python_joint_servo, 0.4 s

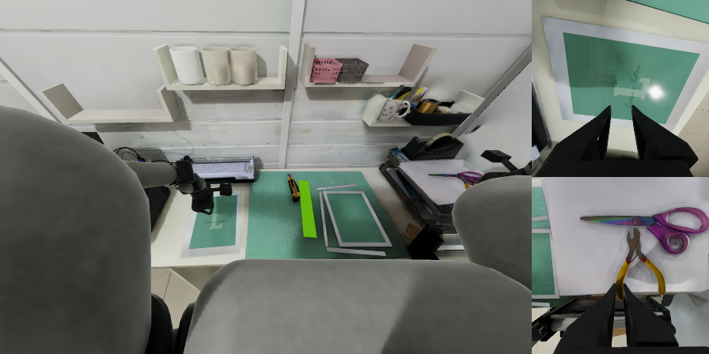R joints -10 78 7 -72 29 51 -54, 427 -661 193, 36 -1 -93, 0 -100 1, 11. L joints -57 58 -82 -95 16 33 -39, 431 277 65, 3 -8 -100, -97 -26 0, 32. Torso joints 671. Base. Camera 64 59 626, 70 -1 -72, 0 -100 1
right.servo_j([-0.179, 1.353, 0.119, -1.265, 0.503, 0.889, -0.941])
right.gripper.move(0.011)
left.servo_j([-0.996, 1.021, -1.430, -1.651, 0.287, 0.569, -0.681])
left.gripper.move(0.032)
torso.move(0.671)
base.move(0.000, 0.000, 0.000)

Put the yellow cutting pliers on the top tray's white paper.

right.servo_j([-0.183, 1.330, 0.114, -1.249, 0.485, 0.876, -0.941])
right.gripper.move(0.004)
